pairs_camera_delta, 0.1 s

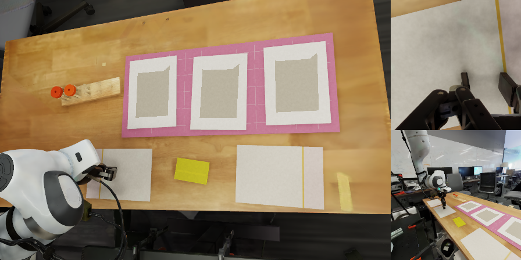R -261 116 778, 21 13 97, -95 -21 24, 36. Camera 706, -26 -15 -95

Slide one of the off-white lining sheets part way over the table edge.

position x=+26 y=+21 z=-12 rotation rx=-0.6 ry=+0.5 rz=+0.4 grip=-1
